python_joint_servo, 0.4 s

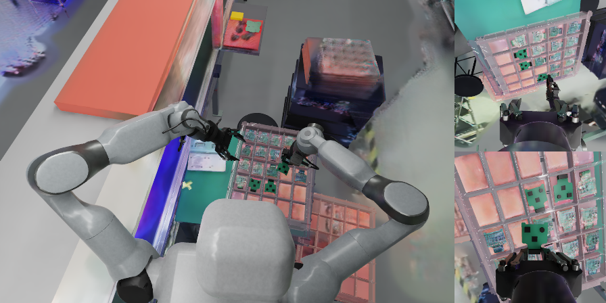R joints 60 39 -104 95 -3 26 -57, 535 -259 140, 20 6 -98, 36 93 13, 28. L joints 94 62 -69 -101 97 1 -46, 446 -41 378, 7 -65 -76, 92 -24 30, 73. Camera -49 -9 1244, 49 2 -87, 7 -100 2
right.servo_j([1.053, 0.677, -1.823, 1.666, -0.051, 0.454, -0.992])
right.gripper.move(0.028)
left.servo_j([1.634, 1.085, -1.202, -1.764, 1.690, 0.013, -0.797])
left.gripper.move(0.073)

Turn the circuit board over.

right.servo_j([1.197, 0.418, -1.760, 1.903, 0.322, -0.039, -1.007])
right.gripper.move(0.000)
left.servo_j([1.680, 1.122, -1.212, -1.771, 1.688, 0.020, -0.738])
left.gripper.move(0.075)
